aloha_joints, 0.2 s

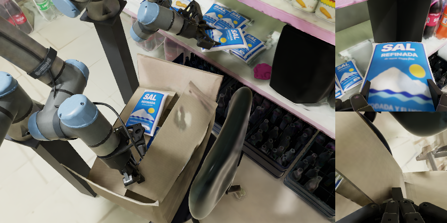R joints -79 -96 -140 -13 82 -27, 472 -392 411, 37 -8 -93, 53 -81 28, 0. L joints -96 -131 -137 48 117 -22, 536 233 382, 73 38 -57, 46 -89 1, 74. Camera 714 -615 1222, -25 48 -84, 94 33 -9
[-1.681, -2.285, -2.386, 0.840, 2.047, -0.382, 0.84, -1.387, -1.683, -2.444, -0.230, 1.431, -0.471, 0.00]

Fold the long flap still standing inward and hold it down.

[-1.662, -2.092, -2.450, 0.779, 1.825, -0.193, 0.43, -1.376, -1.690, -2.495, -0.183, 1.422, -0.586, 0.00]
